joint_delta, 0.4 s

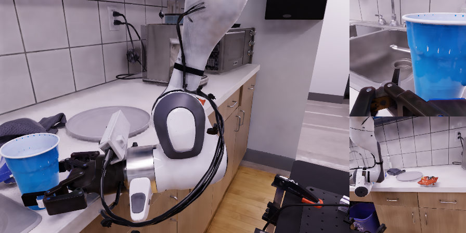R joints -24 42 35 -136 149 113 -18, 581 253 46, 81 59 -8, 59 -81 1, 87. Camera 177 443 317, 48 -80 -36, -86 -51 0

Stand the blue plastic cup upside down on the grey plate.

R484526513515508512485500
